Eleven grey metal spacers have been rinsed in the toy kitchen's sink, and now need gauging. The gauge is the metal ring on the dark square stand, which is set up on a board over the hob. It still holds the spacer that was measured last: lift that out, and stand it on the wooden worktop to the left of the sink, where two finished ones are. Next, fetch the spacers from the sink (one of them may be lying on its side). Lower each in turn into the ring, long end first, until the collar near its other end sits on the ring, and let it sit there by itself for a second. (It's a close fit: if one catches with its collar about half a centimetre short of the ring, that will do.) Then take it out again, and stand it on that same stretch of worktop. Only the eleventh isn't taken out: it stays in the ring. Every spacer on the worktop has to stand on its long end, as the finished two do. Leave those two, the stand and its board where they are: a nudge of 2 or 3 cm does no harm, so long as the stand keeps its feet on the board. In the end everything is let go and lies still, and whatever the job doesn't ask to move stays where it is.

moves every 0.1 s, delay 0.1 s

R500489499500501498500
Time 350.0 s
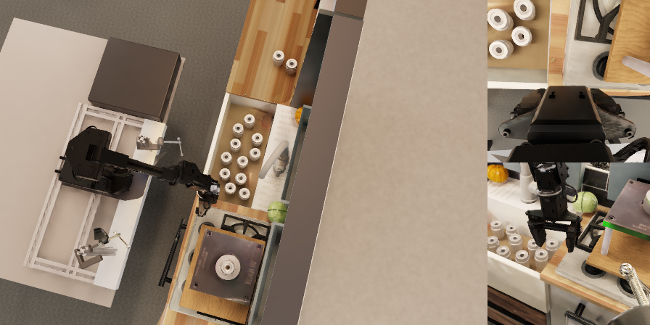C578 R470793286489598486514515598050

R503479499499501496500
R510463489498504488500
R516454479496506481500
R519451464494510475500
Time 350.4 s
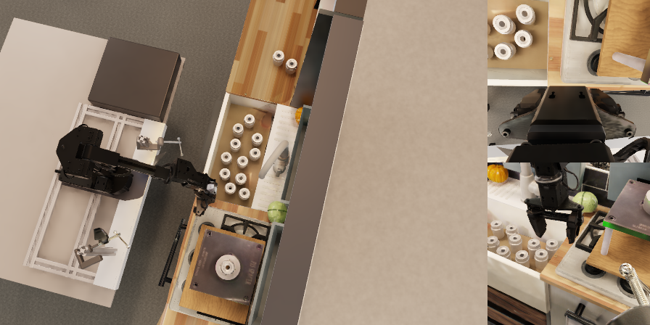C578 R472782283500599485521515597050

R520454455493513471500
R521460449493514470500
R520464448493515470500
R519469447493514473500
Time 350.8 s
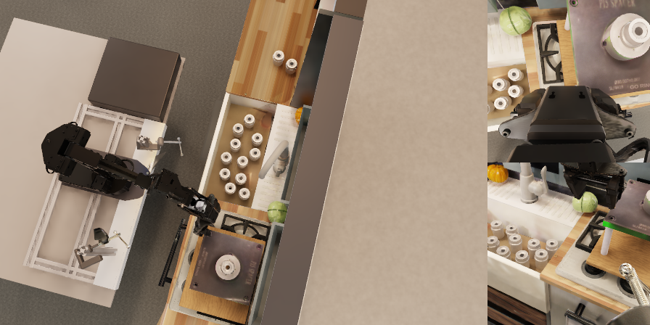C578 R479769269529593476541511591050

R519473446493513475500
R517481450494510480500
R514490455495508485500
R510507467497507490500
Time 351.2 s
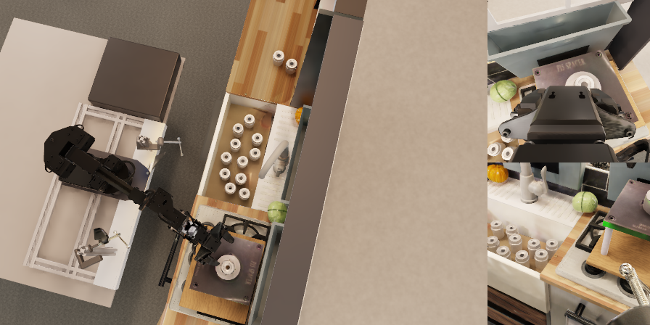C578 R486758251553576462556502583050

R506518477498506493500
R502521488500503497500
R500520495
R501511497
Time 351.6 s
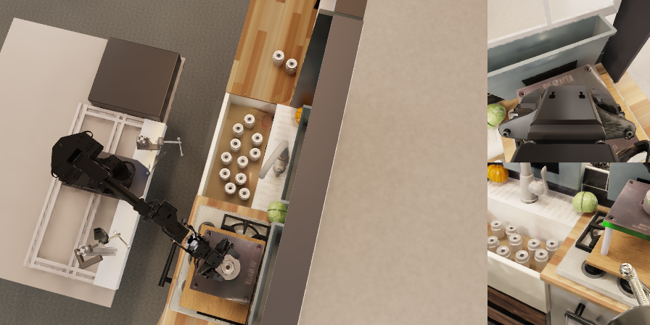C578 R489763244557570457561498579050

R500505497
R501502497
R501502498
R501502498
R501501497
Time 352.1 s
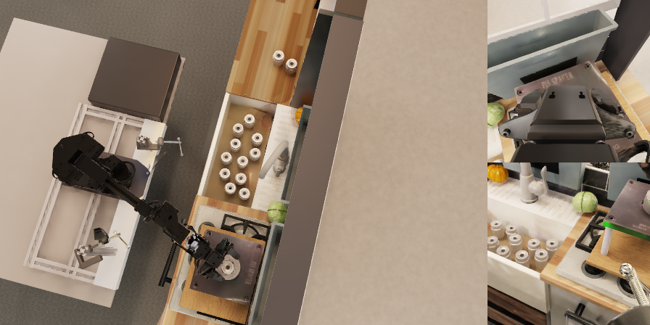C578 R489764244557570457561498579050

R500502498
hold
hold
hold
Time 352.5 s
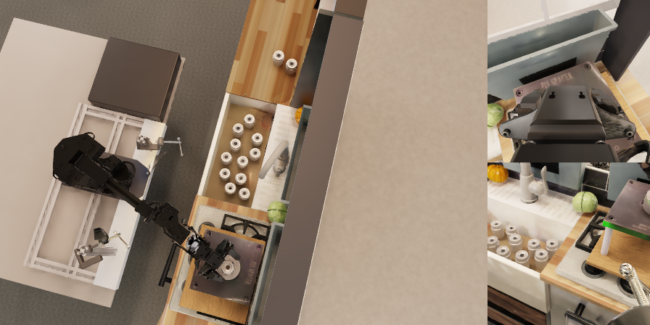C578 R489764243557570457562498579050

R501505499499499501500
R502510498498499501500
R501513499
R500512500
R500507501
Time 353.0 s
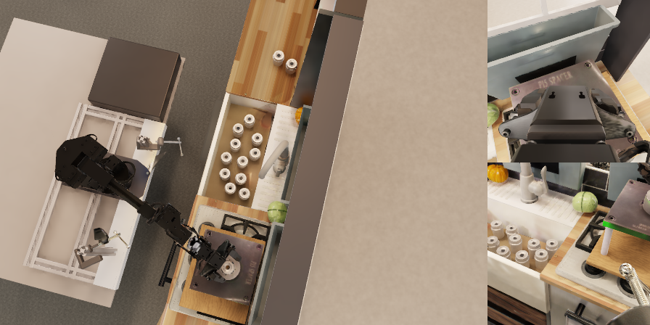C578 R489767243557569456561499579050

R500503501
hold
hold
hold
R501500500500500500460
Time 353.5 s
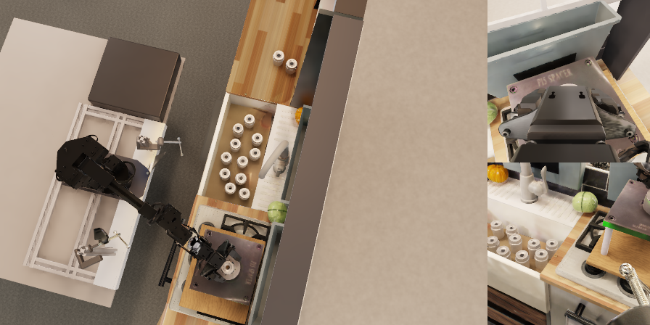C578 R489769243557570456561499579050

R501500500500500500460
R500500501500500500464
R500500501499500501467
R501500500500500500467
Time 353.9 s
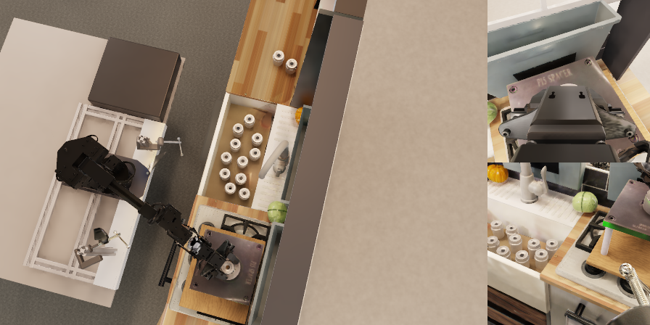C578 R489769243557570456561499579034

R500500501500499501467
R501487500499499499490
R502474499498499497490
R501471500
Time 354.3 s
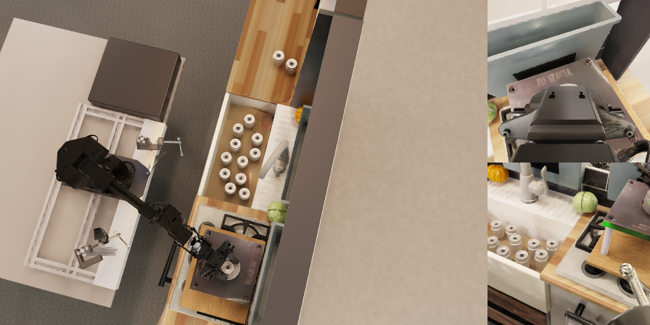C578 R489769243556570457561500580034

R501468500499501497490
R501464503498500497490
R501463507498499497490
R505470527498496496490
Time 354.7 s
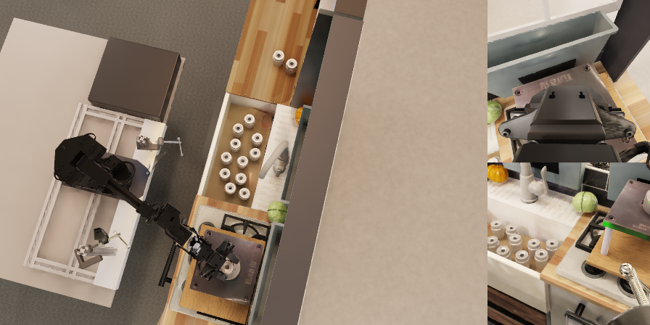C578 R489761243555572458560501580034

R509476546498493495490
R513489566498488496490
R517498579499484497490
R517502581499482497490
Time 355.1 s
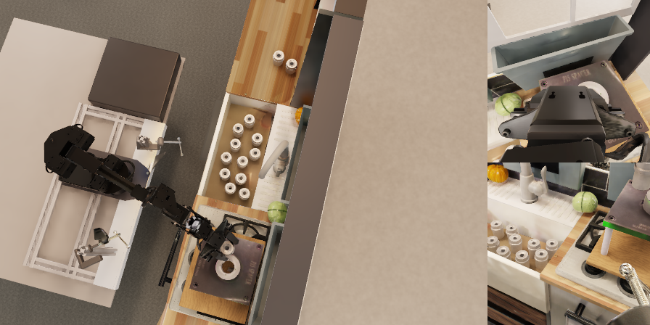C578 R490759257558571461555501583034

R517504581499480497490
R515505581500479496490
R514507581500479497490
R513507581500478497490
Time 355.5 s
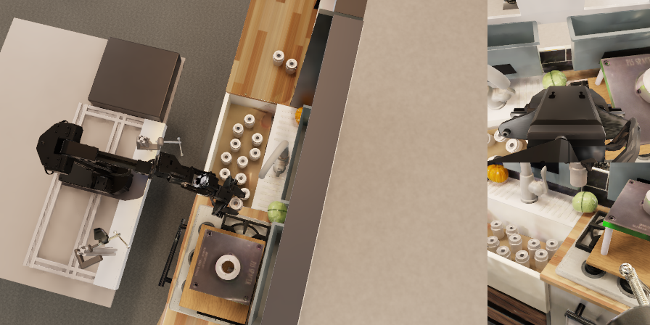C578 R496764287566571476534501594034

R513507582500477497490
R512511582501477498490
R510513582501477499490
R510512582501477499490
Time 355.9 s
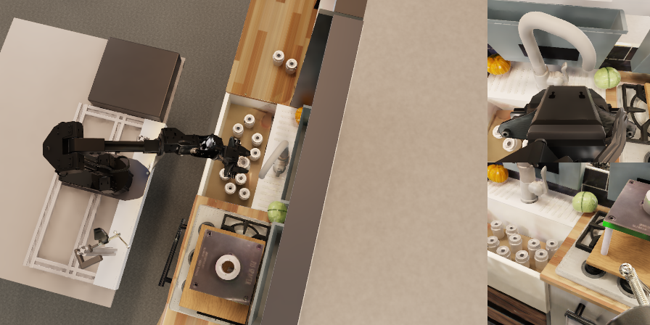C578 R500771314570571494508501600034

R510509582501477498490
R510508582501477498490
R508509582502477498490
R508509582502478498490
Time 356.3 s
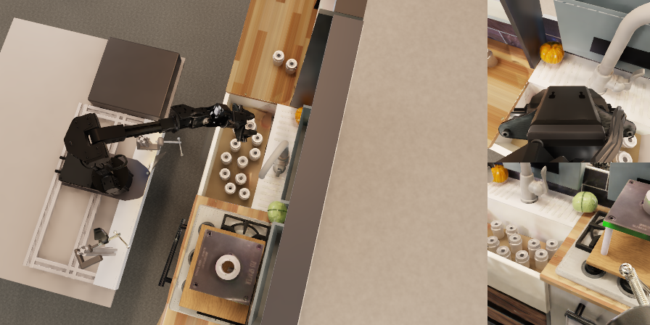C578 R505776341569571513481501598034

R507509581502479498490
R507509582502480498490
R505509582502481499490
R504510579502482499490
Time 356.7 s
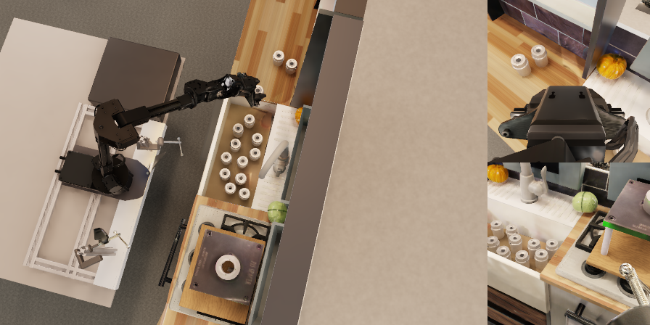C578 R511782368564570531457500590034

R503510576502484499490
R502511570501486499490
R500510565502488499490
R499511558502489499490
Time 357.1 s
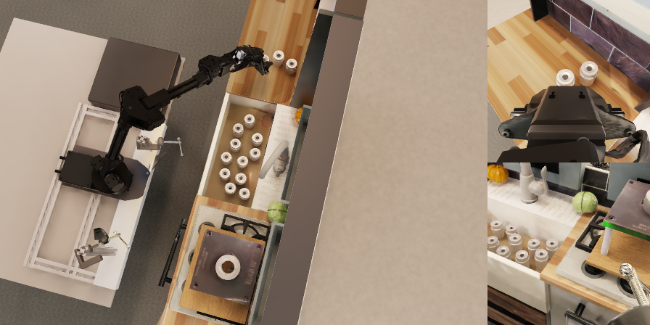C578 R514787389558570540443500582034

R498511554502490499490
R496515543502493499490
R495518533502494499490
R493516521501496500490
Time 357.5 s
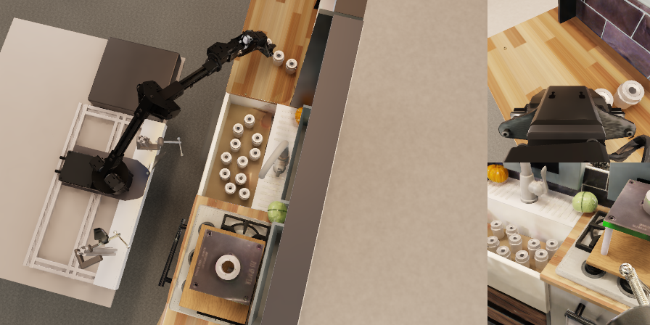C578 R516795404554570546436500577034

R494513512
R494502510
R493498509
R493495509
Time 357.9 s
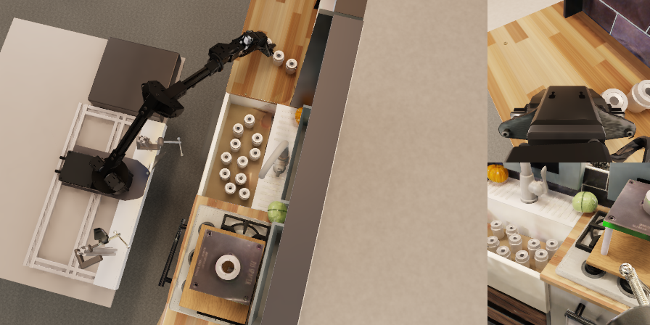C578 R517799406554570547435500576034

R493495509
R493496509
R493496510
R494497508
R495499506
R496499504
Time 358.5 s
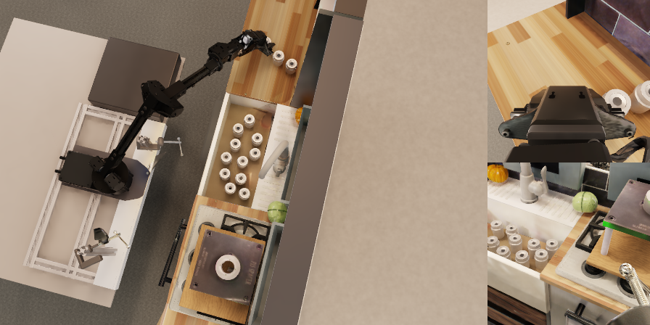C578 R516799407554569548434500575034

R498500502
hold
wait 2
R500500500499500500515
R500500500499500500515
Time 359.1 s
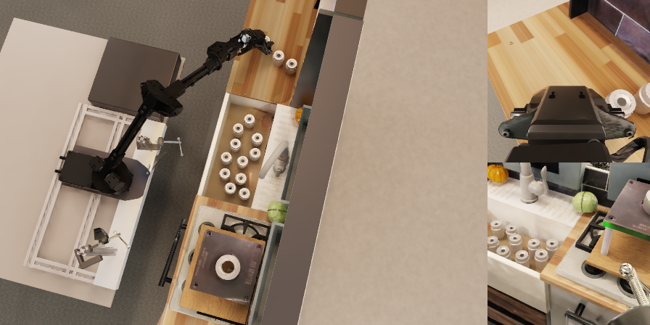C578 R515799408554569548433500575034

R500498501500500500513
hold
R502500498
R502501497
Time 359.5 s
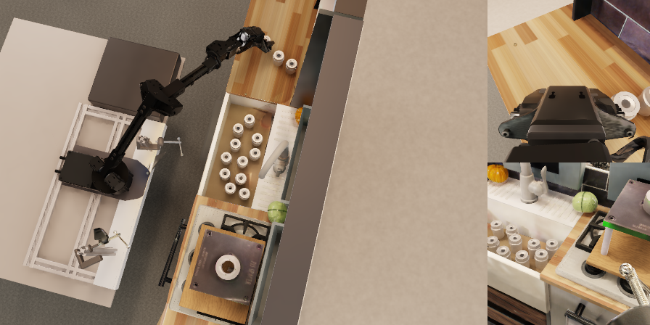C578 R515798409554569549433500574047

R501500498
R501491497
R501484495499500502500
R499478486496501505500
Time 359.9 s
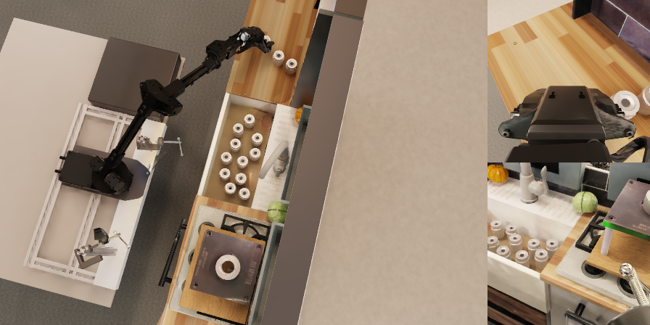C578 R514798409552571548433500574047

R498473478495501506500
R494483460490501510500
R489495445486502514500
R490508432481504519500
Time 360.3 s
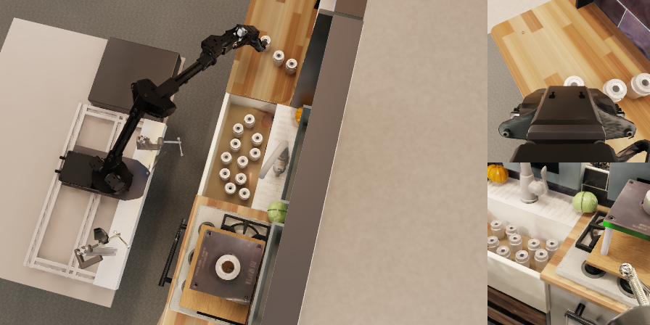C578 R507792399539584538431500572047

R492512428479505522500
R491516431479505523500
R490520433478504523500
R489525434478504523500
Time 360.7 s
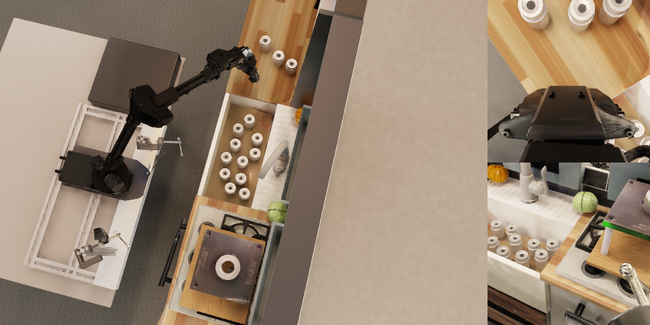C578 R501797378514598512433501574047

R489528434478504523500
R490531438480504521500
R490534442483503519500
R493533456488503514500
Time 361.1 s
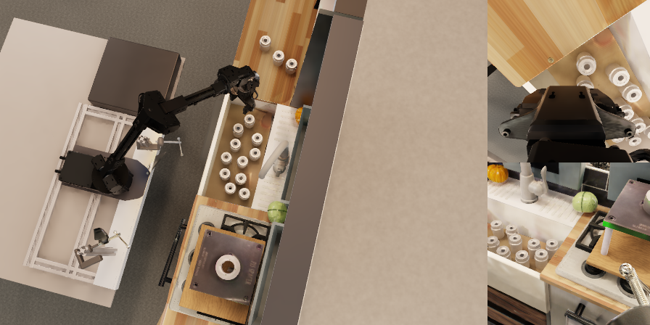C578 R494808354483597481434503575047

R496532467491503510500
R500526480495503505500
R500521489497503503500
R502512492
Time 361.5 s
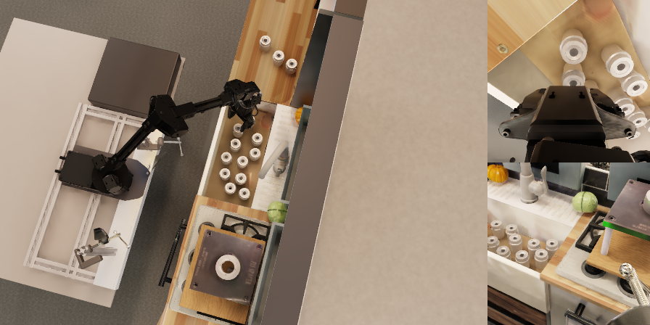C578 R493816348475593474435503576047

R502506493
R502503493
R503502493
R504502494
R504502494
R502502494
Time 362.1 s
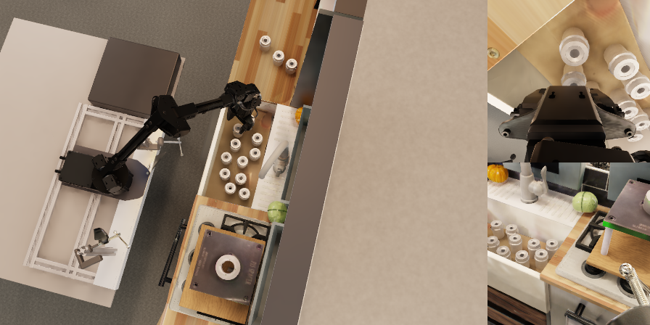C578 R492818347473593473435503576047

R501501495
R501501498
hold
hold
